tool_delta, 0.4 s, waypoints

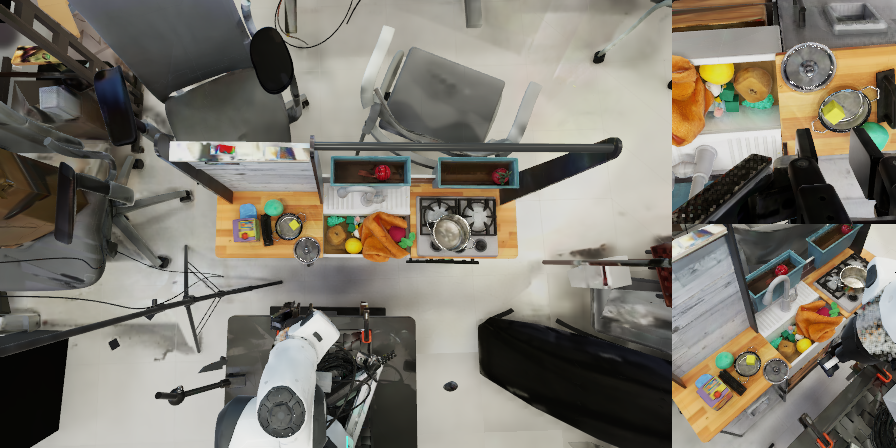R -78 810 -125, 0 96 27, -100 -2 7, 26. Camera 1308, 0 99 10, 100 0 0

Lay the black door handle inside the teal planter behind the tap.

R470590648501492488499
